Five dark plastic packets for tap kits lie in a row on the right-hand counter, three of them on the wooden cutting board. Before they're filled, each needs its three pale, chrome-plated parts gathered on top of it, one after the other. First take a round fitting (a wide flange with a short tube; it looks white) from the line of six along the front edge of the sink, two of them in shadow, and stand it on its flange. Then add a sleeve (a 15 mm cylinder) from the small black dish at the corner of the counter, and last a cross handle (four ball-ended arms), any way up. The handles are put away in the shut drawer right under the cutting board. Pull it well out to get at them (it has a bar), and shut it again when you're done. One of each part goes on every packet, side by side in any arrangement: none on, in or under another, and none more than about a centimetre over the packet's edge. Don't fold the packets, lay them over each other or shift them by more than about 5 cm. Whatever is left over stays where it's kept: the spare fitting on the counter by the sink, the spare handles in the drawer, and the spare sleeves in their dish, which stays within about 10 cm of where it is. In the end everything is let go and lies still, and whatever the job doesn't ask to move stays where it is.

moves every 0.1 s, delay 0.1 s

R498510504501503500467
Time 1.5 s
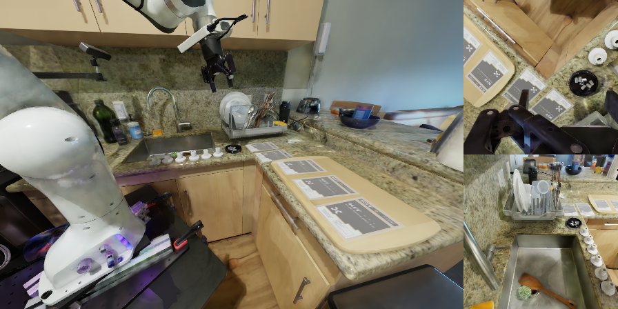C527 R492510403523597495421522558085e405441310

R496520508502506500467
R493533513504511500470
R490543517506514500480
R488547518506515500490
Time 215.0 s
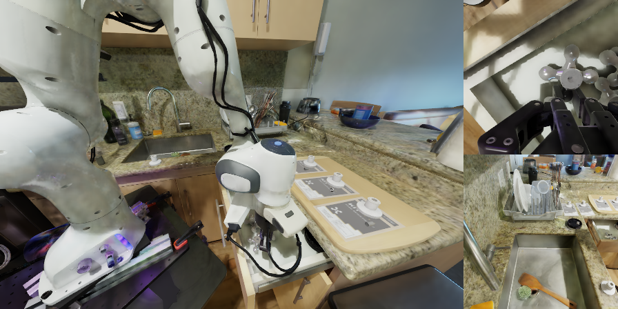C527 R525618315501600501530498595015e461458326

R502450504
R507438504500499502490
R510430505501498502490
R512426504501497502490
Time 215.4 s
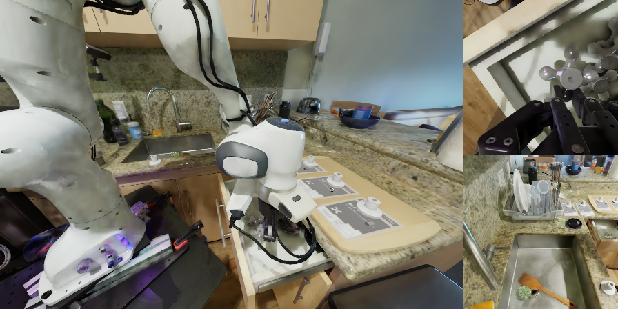C527 R526605315500600501528499596015e452452324

R516424503500497502490
R519424502499497502490
R521426501499497502490
R531439500499497501490
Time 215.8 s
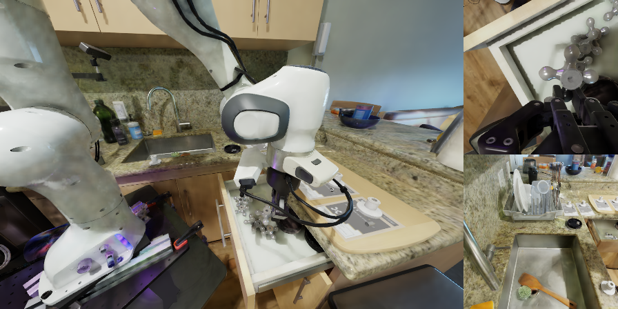C527 R530583316499600503523498597015e438445318

R541453499498497501490
R550473498497497502490
R555490497496496502490
R558502497496496503490
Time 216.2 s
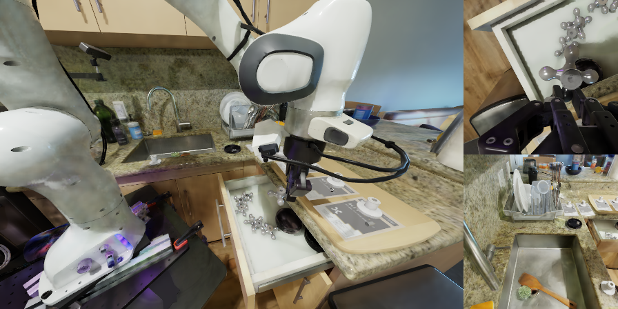C527 R538567316499600504520496598015e435444316

R561509498497496503490
R563511498498496504490
R563510497498496503490
R564510498498496503490
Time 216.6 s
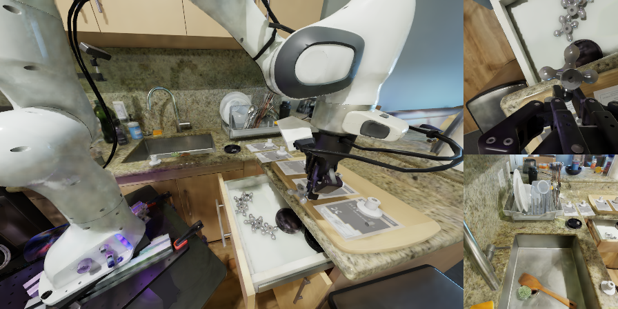C527 R552567316498600502517498599015e446448321

R564510500499496503490
R563510502499495503490
R563513502499495503490
R562516503500495503490
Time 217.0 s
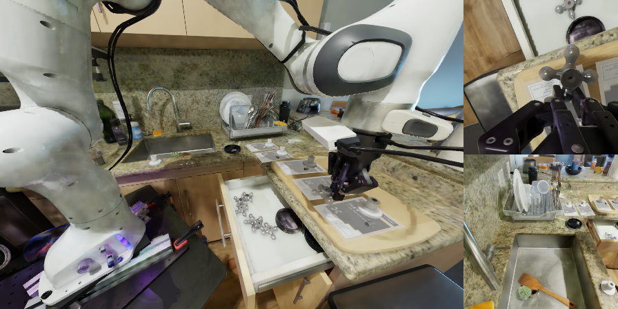C527 R566566315497600501514500599015e457456325

R547516503500496503490
R535527503500497502490
R524533504
R517536505
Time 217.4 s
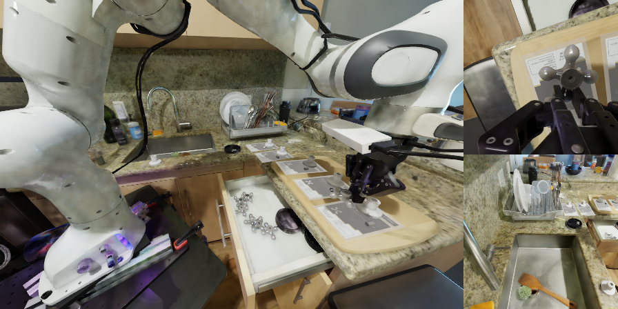C527 R577569314496600499511501599015e467463327

R514530505
R514527504
R513524504
R513523504
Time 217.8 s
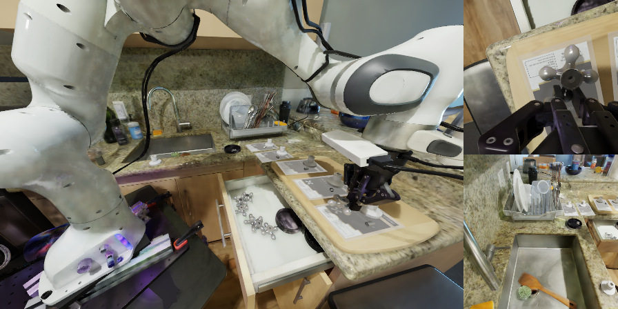C527 R578576314494600499510502599015e470467327

R512522504
R512520504
R511520504
R511520504
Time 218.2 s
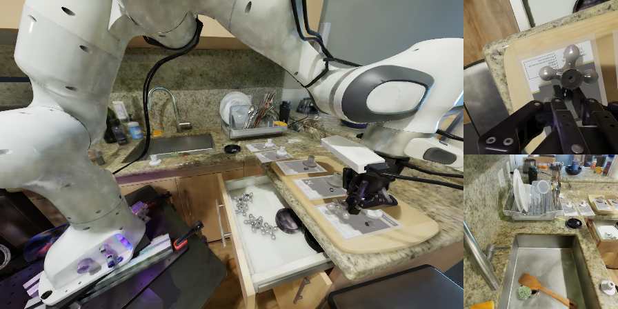C527 R578579314494600499510502599015e472468328

R511520504
R510519504
R510516504
R510514504
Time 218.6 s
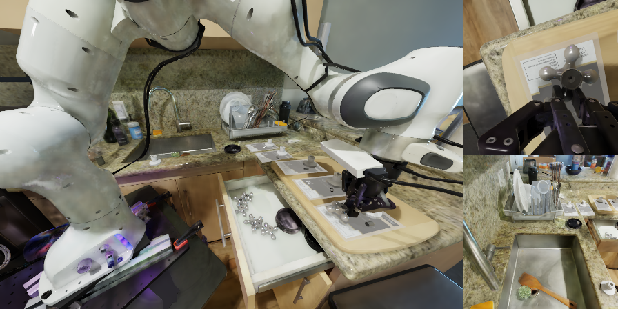C527 R579581314494600499510502599015e472469328

R510512505
R510511505
R510511505
R509510503
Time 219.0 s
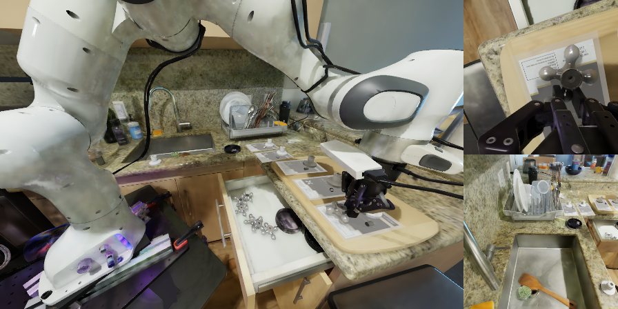C527 R579582315494600499510501599015e473470328

R507508501
R504504500
R502501500
R500498501
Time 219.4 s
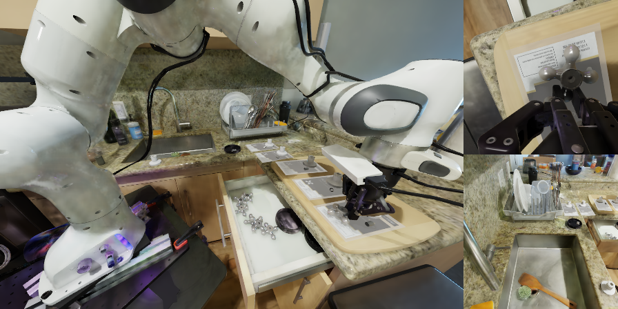C527 R581585315495600500510501600015e475472328

R499497501
R498498501
R497499500
R497499500
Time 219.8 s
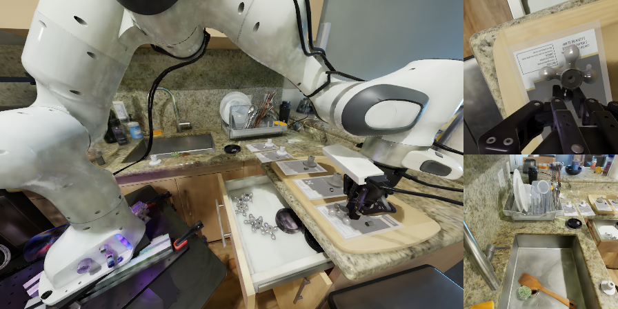C527 R582585315495600500509501600015e475472328

R497499500
R497499500
R497499500
R497499500
R497501500
R497502500
R497502500500501501515
R497502500500501501515
R498502500500501501515
R498502500500501501507
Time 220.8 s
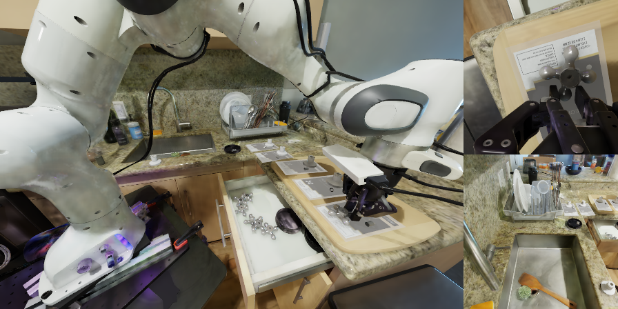C527 R582585315495600500509501600023e475472328

R498502500
R498502500
R498502500
hold
hold
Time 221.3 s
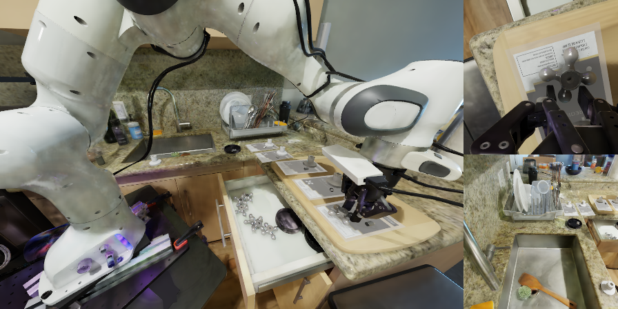C527 R581585315495600500510500600030e475472328

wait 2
R501491500
R501481500
R494466501500502499510
R488453500500504499510
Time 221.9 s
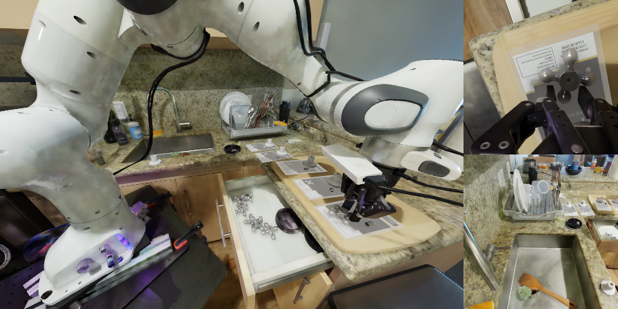C527 R581584316494600500511500599031e474471328

R472458500499510499507
R458470500498516499500
R446485501498519500500
R441494502497521499500
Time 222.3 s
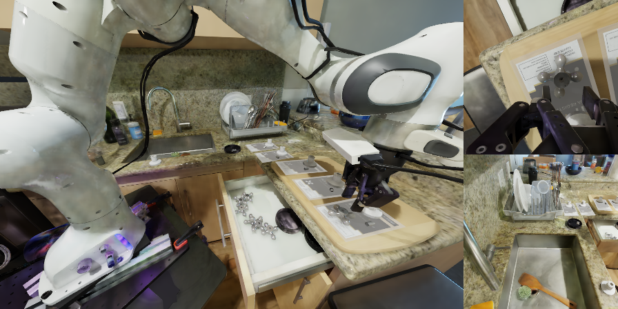C527 R578575316495600503519498598040e470466327

R441497501497521498500
R441497500497522497500
R441495500497522497500
R442494501498522497500
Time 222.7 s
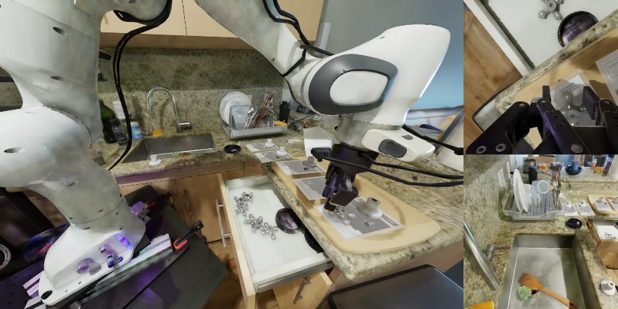C527 R563575317494600503541500591040e460457327

R443494501498522496500
R444494502498521496500
R444495502498521496500
R444495503499522496500
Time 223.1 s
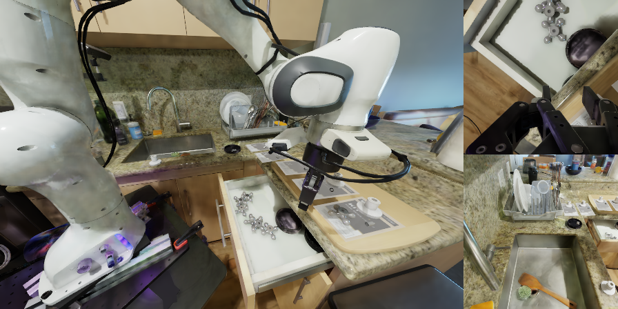C527 R546575317495600502563502577040e447449323

R452506504499522495500
R459516504499522495500
R475528504499521495500
R490537503498521496500
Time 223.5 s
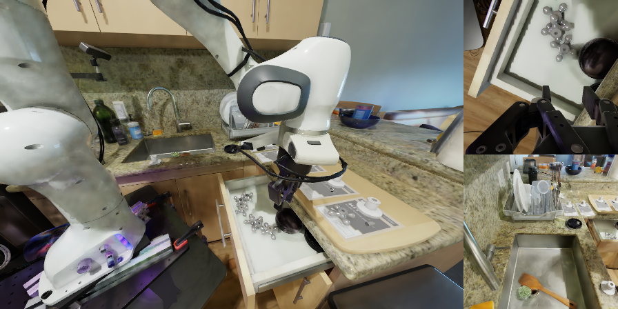C527 R533578319497600502580501560040e438445319

R502542502498522496500
R511544502498522497500
R513535501498516497500
R513532501498512498500
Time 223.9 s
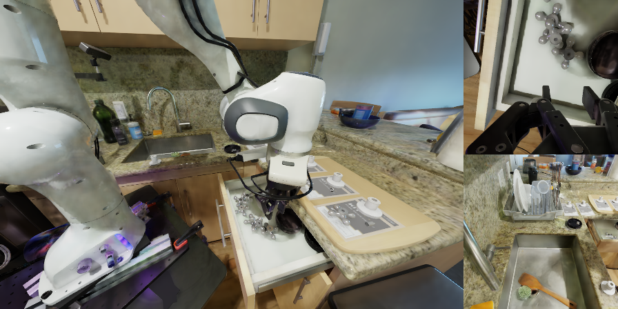C527 R530589319499600502591500541040e442447322

R514527501498509497500
R515524501498508497500
R515521500498506497500
R514515499498504498500
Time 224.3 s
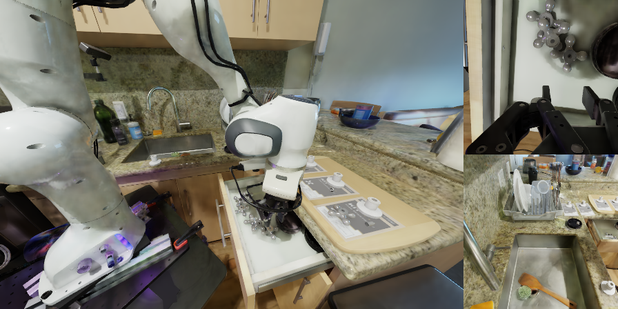C527 R531598320499600502595500532040e448450327

R513512499499502498500
R513510498
R512510498
R512510498
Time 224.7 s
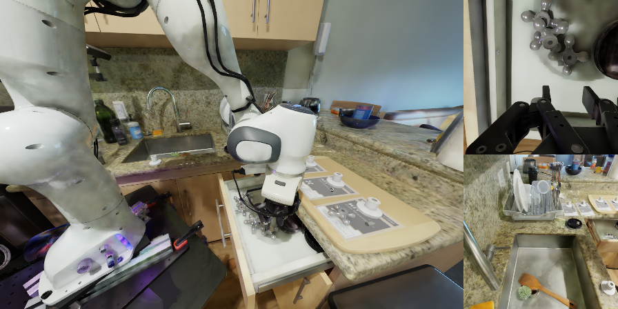C527 R531601320499600501596501529040e452452329

R511508498499499497500
R511508498499498497500
R511508498499498497500
R511506498499497498500
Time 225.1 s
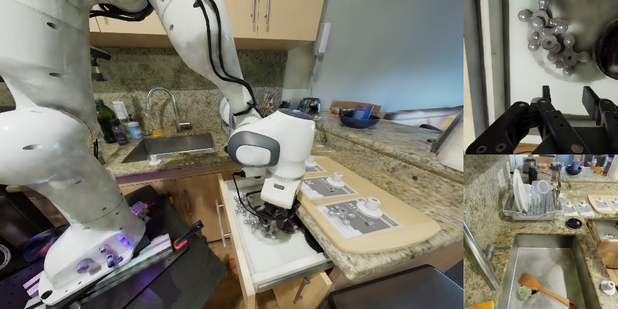C527 R531604320499600501596501527040e453454330

R511504498499497498500
R511502498500497498500
R510501498500497498500
R510500498500497498500
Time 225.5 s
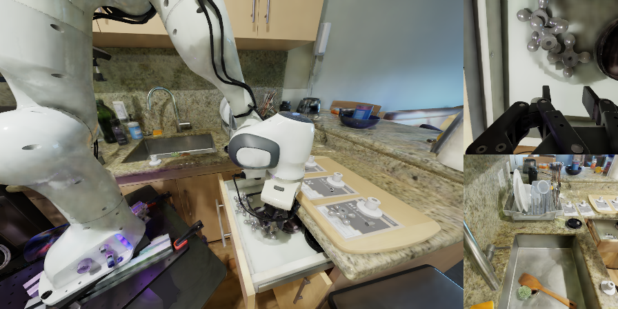C527 R532605320499600501596501527040e455455330

R510500498500497498500
R509500498500498498500
R506501499
R503501499
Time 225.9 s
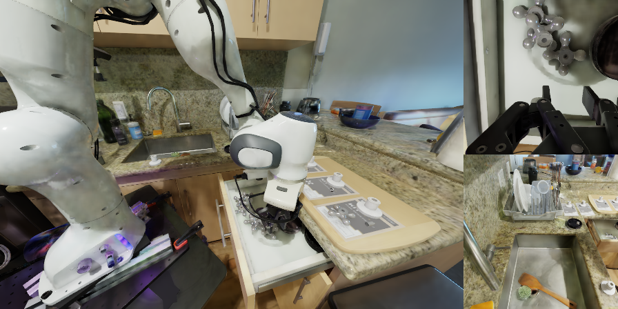C527 R534605320500600501596499528040e455455330

hold
hold
hold
hold
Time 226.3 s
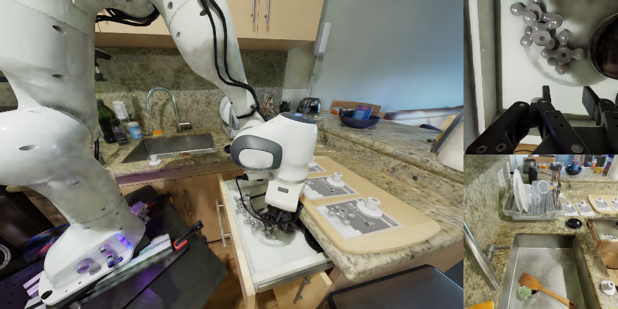C527 R534605320501600500596499529040e456455331

R498508505500500499489
R497518511500500498489
R496526511500500498493
R495529508
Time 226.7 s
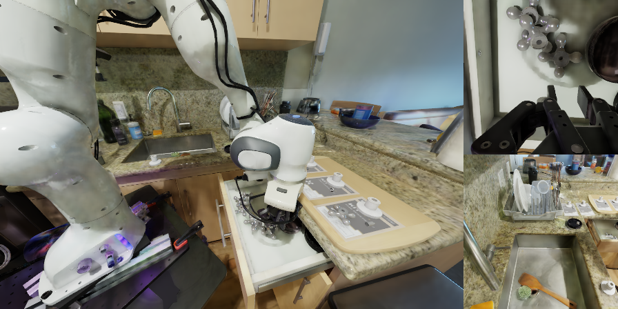C527 R535607322502600501596497529029e457456331

R495528503
R497518499
R499514498
R501510499
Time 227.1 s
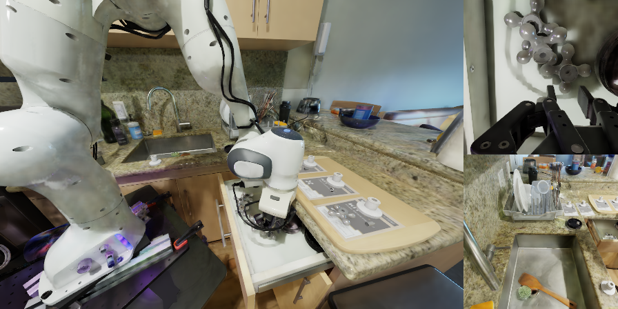C527 R533615323503600501596497529030e461460333

R502509500
R502510500
R502510500
R502508500
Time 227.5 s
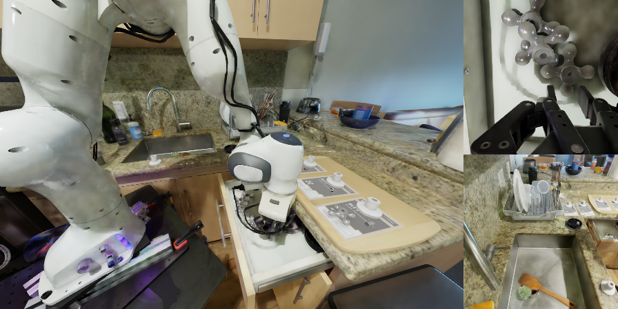C527 R533618323503600501596497529030e464462333

R501508500
R501508500
R501506500
R501504500
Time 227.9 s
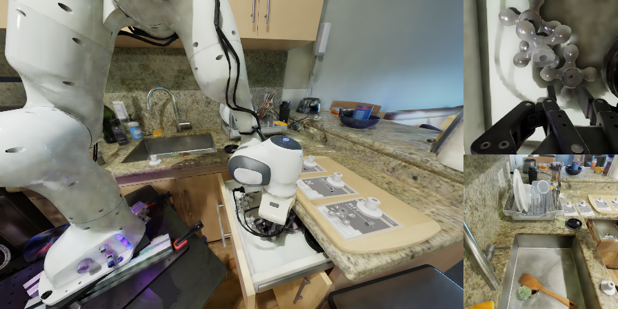C527 R533620323503600501596497529030e465463333

hold
hold
hold
hold
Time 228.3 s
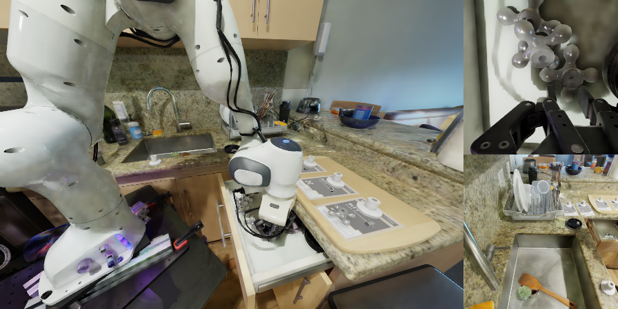C527 R533621323503600501596497529030e466464334

R500500500500500500470
R500500500500500500470
R500500500500500500474
R500500500500500500483
